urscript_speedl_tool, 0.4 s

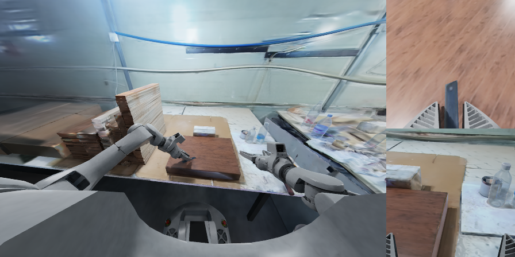R 338 431 459, 1 44 90, 100 -3 0, 119. L -29 546 530, 57 77 29, 45 0 -89, 27. Base. Camera 631, 0 51 86, 100 0 0

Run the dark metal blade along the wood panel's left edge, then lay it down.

speedl(in_tool([0.000, 0.000, 0.000, 0.00, 0.00, 0.00]), a=5) # right
rq_move(2) # right
speedl(in_tool([-0.005, -0.001, 0.003, 0.00, 0.00, 0.00]), a=5) # left
rq_move(199) # left
set_base([0.000, 0.000, 0.000])
